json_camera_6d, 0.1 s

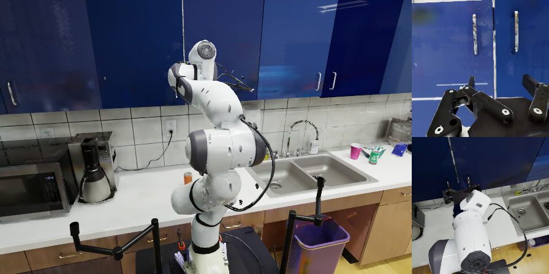R -77 -340 1182, -23 -10 97, -97 9 -23, 87. Camera 886, 0 -93 -36
{"arm": {"position": [-0.077, -0.340, 1.182], "rotation": [0.062, 0.992, 0.113, -0.970, 0.087, -0.225], "gripper": 0.087}}

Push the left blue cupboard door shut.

{"arm": {"position": [-0.078, -0.342, 1.183], "rotation": [0.059, 0.992, 0.113, -0.970, 0.084, -0.227], "gripper": 0.087}}
